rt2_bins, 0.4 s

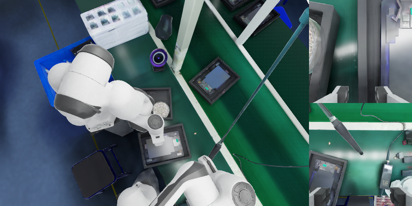R 334 -283 308, 2 -1 -100, 1 -100 1, 78. L 235 35 56, 1 -1 -100, -27 -96 1, 34. Camera 174 -65 1072, 13 24 -96, 89 -46 0

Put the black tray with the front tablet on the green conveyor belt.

0 128 128 128 128 128 128 0 128 128 121 128 128 128 144
